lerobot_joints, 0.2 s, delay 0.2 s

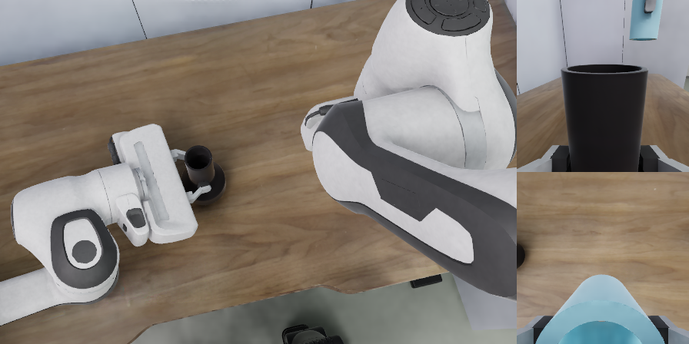R joints 5 -16 -4 -156 -1 141 45, 393 -242 226, 2 1 -100, 2 -100 -1, 63. L joints -110 -92 123 -141 32 176 133, 448 10 77, 16 -94 -31, -99 -17 -1, 43. Camera 165 -31 835, 33 -7 -94, -22 -98 0
{"right_j1.pos": 5.2, "right_j2.pos": -16.3, "right_j3.pos": -4.0, "right_j4.pos": -156.2, "right_j5.pos": -0.9, "right_j6.pos": 141.1, "right_j7.pos": 45.3, "right_grip.pos": 81, "left_j1.pos": -110.1, "left_j2.pos": -92.5, "left_j3.pos": 122.5, "left_j4.pos": -141.3, "left_j5.pos": 31.7, "left_j6.pos": 176.5, "left_j7.pos": 132.6, "left_grip.pos": 55}

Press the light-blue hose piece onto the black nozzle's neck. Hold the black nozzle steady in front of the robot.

{"right_j1.pos": 8.4, "right_j2.pos": -12.1, "right_j3.pos": 1.1, "right_j4.pos": -150.6, "right_j5.pos": 0.6, "right_j6.pos": 138.5, "right_j7.pos": 54.0, "right_grip.pos": 27, "left_j1.pos": -111.5, "left_j2.pos": -95.0, "left_j3.pos": 121.7, "left_j4.pos": -139.1, "left_j5.pos": 27.6, "left_j6.pos": 174.3, "left_j7.pos": 137.1, "left_grip.pos": 0}
